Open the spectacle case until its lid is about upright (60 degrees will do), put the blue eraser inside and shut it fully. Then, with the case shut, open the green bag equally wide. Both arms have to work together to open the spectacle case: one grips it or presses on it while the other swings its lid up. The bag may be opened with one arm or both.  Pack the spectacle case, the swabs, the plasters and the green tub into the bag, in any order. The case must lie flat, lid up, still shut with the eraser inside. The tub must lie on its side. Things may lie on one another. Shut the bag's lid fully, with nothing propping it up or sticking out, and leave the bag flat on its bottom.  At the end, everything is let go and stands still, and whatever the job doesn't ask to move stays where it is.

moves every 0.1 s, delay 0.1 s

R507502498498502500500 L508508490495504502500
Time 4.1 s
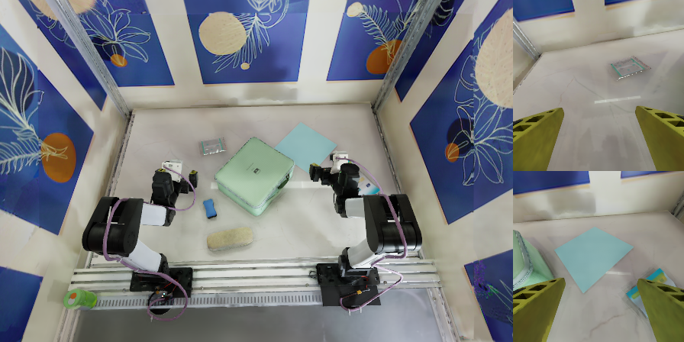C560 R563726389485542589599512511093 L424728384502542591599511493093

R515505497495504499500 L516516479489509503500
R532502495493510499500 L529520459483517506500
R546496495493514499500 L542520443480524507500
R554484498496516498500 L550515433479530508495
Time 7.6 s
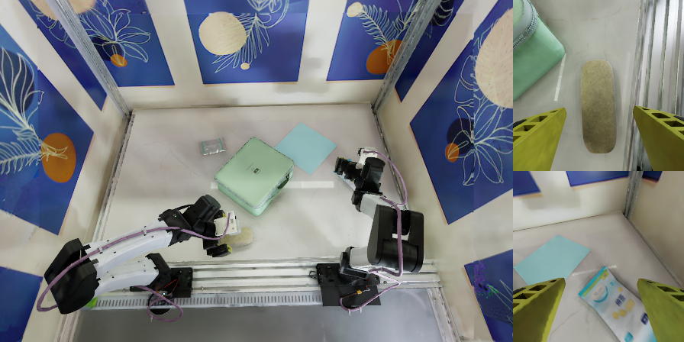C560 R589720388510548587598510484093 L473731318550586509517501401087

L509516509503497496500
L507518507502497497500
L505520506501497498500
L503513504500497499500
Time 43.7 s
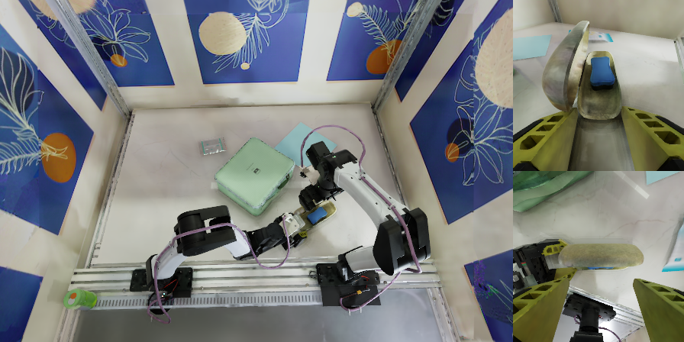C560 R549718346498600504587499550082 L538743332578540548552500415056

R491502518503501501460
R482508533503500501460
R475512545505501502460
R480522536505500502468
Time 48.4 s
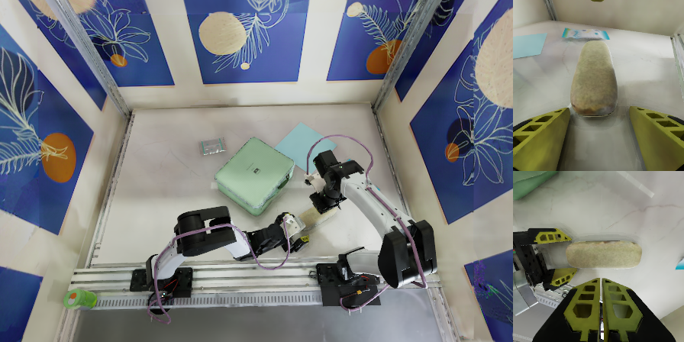C560 R550719342488599501588510546000 L538744330579541545550500413076

R460467541477513538500 L497497504500498501500
R459468546478514541500 L494497503499498502500
R462477550479514542500 L491478504500496502500
R464483554481515543500 L489459504500495501500
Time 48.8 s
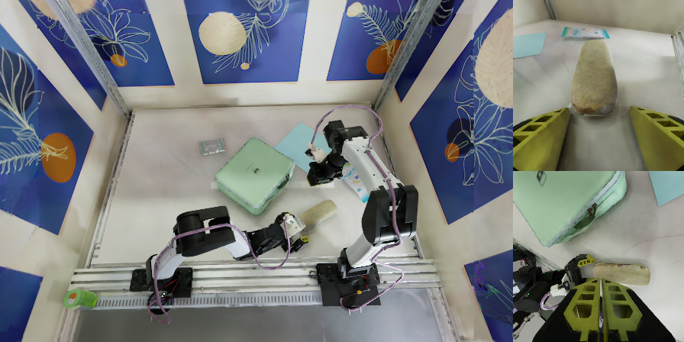C560 R542710360459591491586542529000 L537744330578543545549501413077

R469493557482516545500 L476443507503489495467
R473498561483518546500 L467429510508484487467
R480509566485519546500 L454425513513476479460
R485517570487520545500 L447423515516471473469
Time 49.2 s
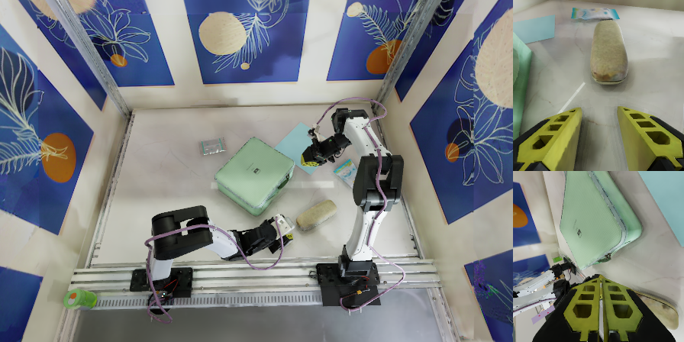C560 R536710380426566489566575507000 L522742329568555549555506417039

R489527559490517538500 L443426516518466470467
R491534546493514531500 L442424519520463466482
R491527523496509520500 L451419526522461462500
R491520507497505512500 L456417529522460458500
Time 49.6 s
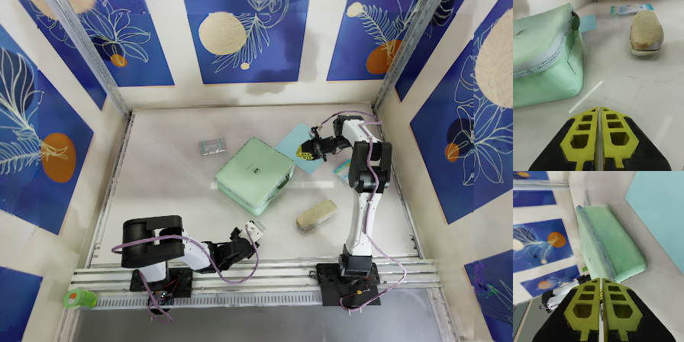C560 R533721396408539497539591488000 L493738328550546573575519437000

R493513498497503508500 L478426536520465459500
R495509497497501507500 L494438538517471461500
R497504499498501506500 L509453532512481467500
R497503499498501506500 L515463525509487473500
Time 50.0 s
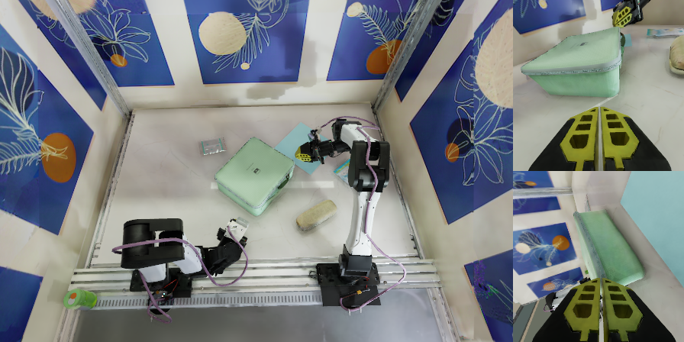C560 R533723396407537498537592485000 L485734335536532588588519457000

R497503499498501506500 L521457517508492473500
R497503499498501506500 L523454513509494473500
R497504499498501505500 L520454511508494473500
R498506498498500503500 L519455511508494474500
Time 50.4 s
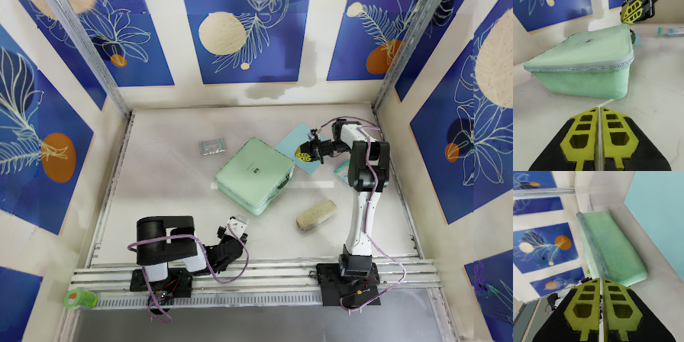C560 R532722396406534499534593485000 L484735338533531589590518461000

R499507499 L519455511508494475500
R500506499 L519455511508494474500
R500504499 L516458510507495476500
L511465507506497479500
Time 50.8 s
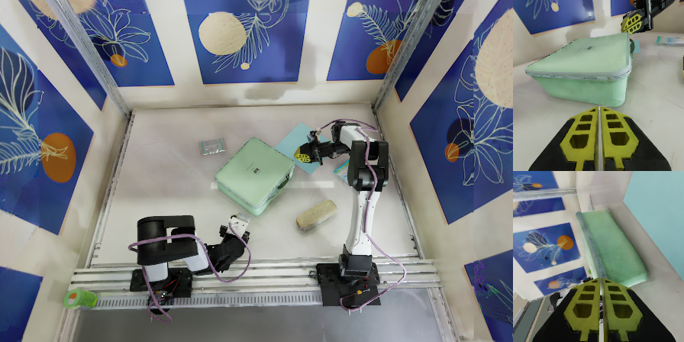C560 R532724396405532498532593483000 L487732339532527591592514463000

L508472504505498483500
L508476502504499485500
L507481501503500488500
L507485500502501491500
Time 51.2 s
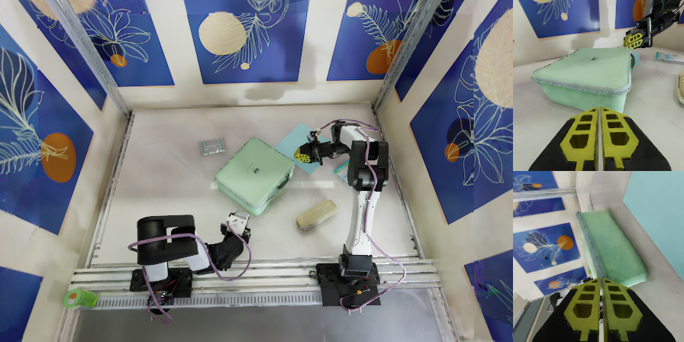C560 R532724396405532498532593483000 L488727340531520593594506467000

L505489500501501493500
L504493499501501495500
L503495499500501497500
L503497499
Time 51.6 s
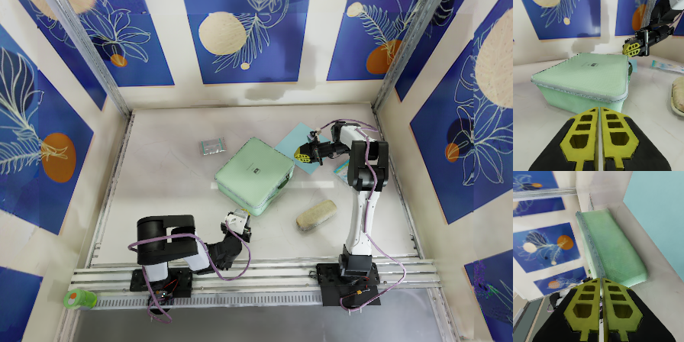C560 R532724396405532498532593484000 L489725341532517593594501467000

hold
hold
L500504499
L500504499
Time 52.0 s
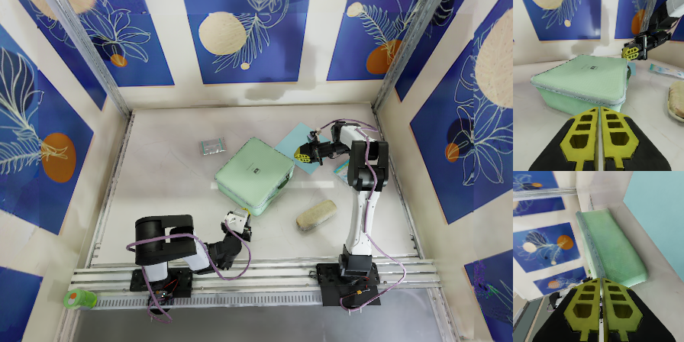C560 R532724396405532498532593484000 L489723341533516593594499467000

L500504499
L500504500
L499504500
L500504499
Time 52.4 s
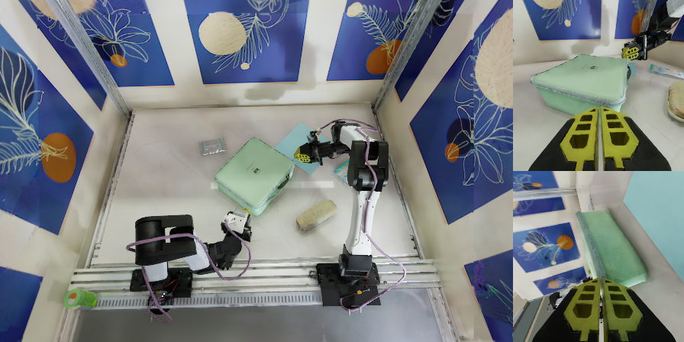C560 R532724396405532498532593484000 L489723341533516593594499467000

L500503499
L500502499
hold
hold
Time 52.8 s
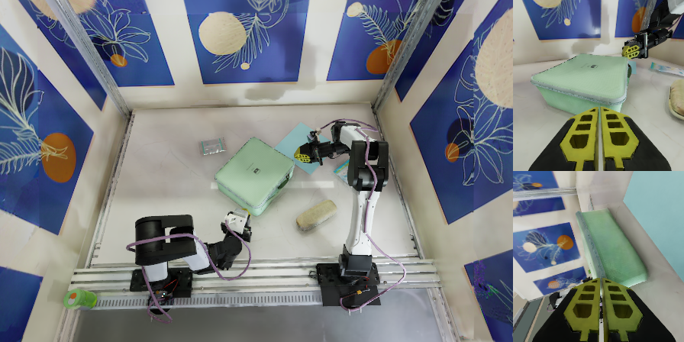C560 R532724396405532498532593484000 L489724341532517593594500467000

hold
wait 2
R499500501 L504500504500500501500
R499499503500498501500 L507501508500499502500
R496500502 L509500510
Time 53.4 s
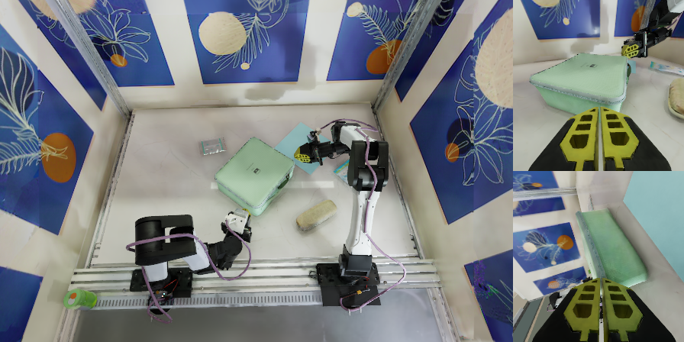C560 R532724396405532498532593484000 L490724341533517593594500466000

R494500501502499500500 L509500511
R492497496 L508503510
R491496492 L509505510500500503500
R491490493504500500500 L509506509501500504500
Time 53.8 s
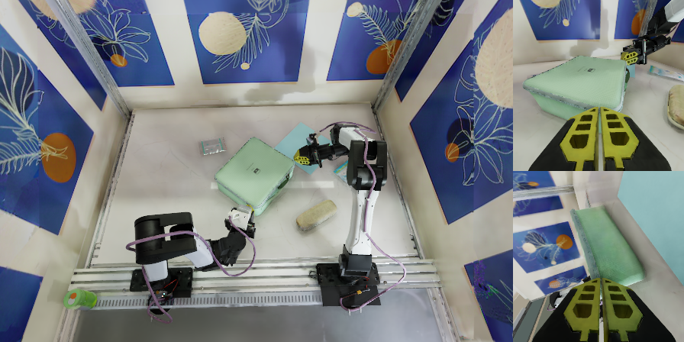C560 R531727393405532496532593480000 L493722344533516593595498467000

R492482497506500500500 L507508508501500504500
R493480500506499500500 L504511506500500506500
R493481501505499501500 L501510504500500506500
R493476501504499501500 L499506503499500507500
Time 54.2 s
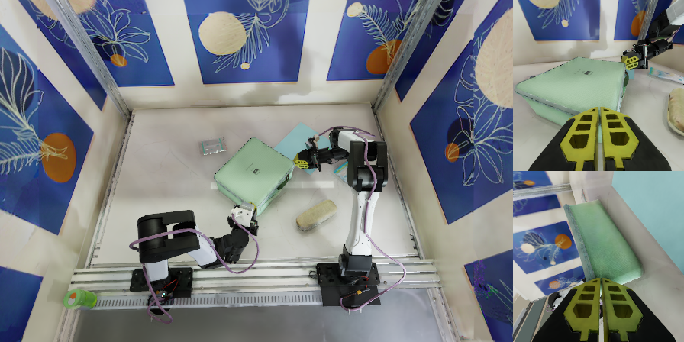C560 R531728391405532496532592479000 L495722346532516593595497468000

R492469500503499501500 L498502502499500509500
R492462500503499501500 L498495502499500509500
R492454500503499501500 L497488503499500508500
R492449501503499501500 L498481503500499506500
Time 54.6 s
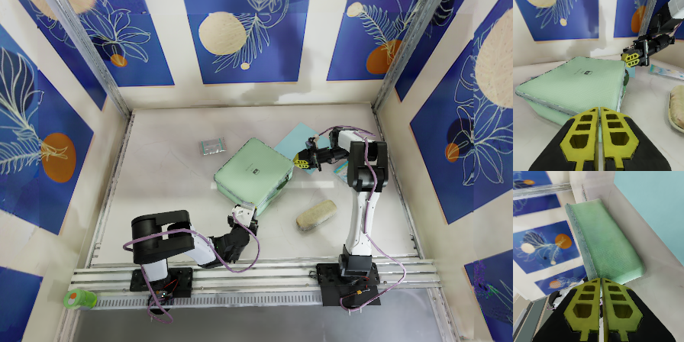C560 R531727391406532496533592479000 L494721345532518593594500467000

R493447502503500501500 L499479503500499505500
R494447502504500501500 L499476503501499504500
R495448501504500501500 L498474504501499503500
R498459506504499501500 L493481501502498501500
